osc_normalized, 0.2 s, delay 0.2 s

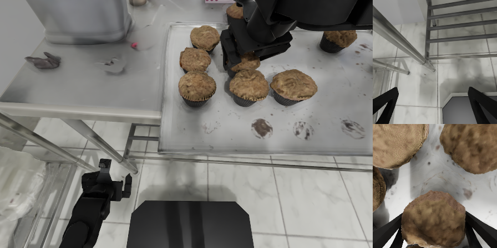R 539 -102 37, 25 8 -96, 33 -94 0, 75. L 350 278 -300, 67 10 -73, -3 -99 -16, 99. Base. Camera 220 24 298, 50 0 -87, 1 -100 0

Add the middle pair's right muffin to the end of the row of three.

[0.000, 0.000, 0.000, 0.000, 0.000, 0.000, -0.37, 0.000, 0.000, 0.000, 0.000, 0.000, 0.000, -0.98, 0.000, 0.000, 0.000]
